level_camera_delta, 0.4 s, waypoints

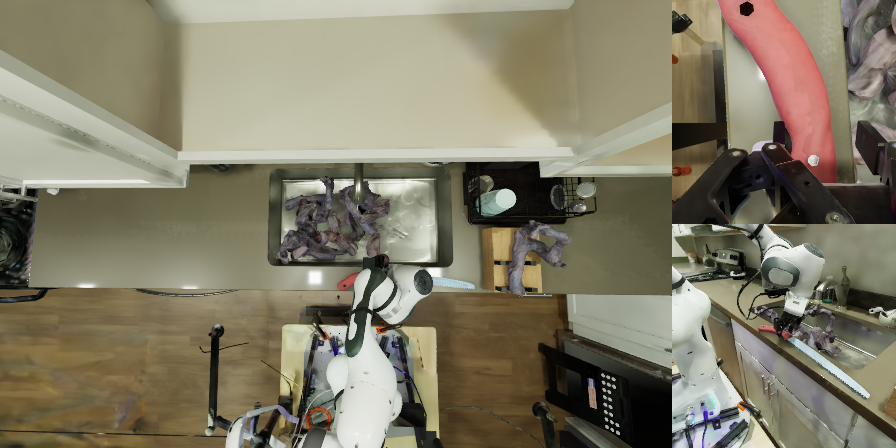R 60 1136 -80, -38 92 0, 6 3 100, 55. Camera 1150, -6 99 10, 100 6 0

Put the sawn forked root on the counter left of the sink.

R522416496500500500516
